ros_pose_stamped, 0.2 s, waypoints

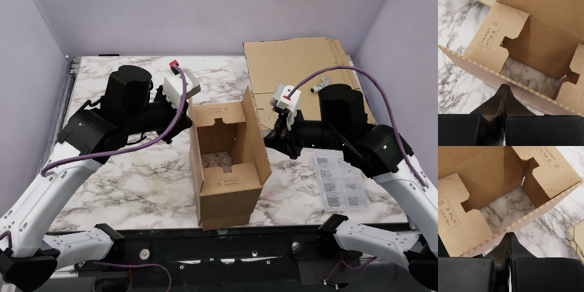R 176 -100 317, 40 79 -47, 89 -45 1, 0. L 224 80 332, 47 -74 -48, -84 -54 -1, 0. Camera -193 53 933, 50 -6 -86, -5 -100 4
right_pose: {position: {x: 0.1765, y: -0.1004, z: 0.3167}, orientation: {x: -0.728, y: -0.454, z: -0.440, w: 0.266}}
right_gripper: {position: 0.0000}
left_pose: {position: {x: 0.2239, y: 0.0804, z: 0.3319}, orientation: {x: 0.752, y: -0.415, z: 0.450, w: 0.245}}
left_gripper: {position: 0.0000}

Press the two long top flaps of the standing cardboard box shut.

right_pose: {position: {x: 0.1786, y: -0.0605, z: 0.3167}, orientation: {x: -0.709, y: -0.469, z: -0.440, w: 0.289}}
left_pose: {position: {x: 0.2423, y: 0.0494, z: 0.3219}, orientation: {x: 0.746, y: -0.418, z: 0.458, w: 0.241}}
